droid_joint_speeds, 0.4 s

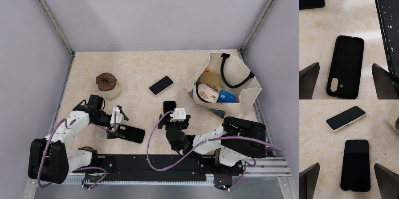R joints 73 87 19 53 66 20, 225 -71 108, 99 10 -13, 9 -99 -10, 86. L joints -9 67 34 -47 62 82, 160 147 104, -7 -89 -46, -99 10 -4, 86. Camera -163 -5 955, 49 4 -87, 1 -100 -4

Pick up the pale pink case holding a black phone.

[0.00, -0.57, -0.11, -0.31, -0.66, -0.27, 0.00, 0.34, -0.81, -0.17, -0.02, -0.13, -0.73, 0.00]
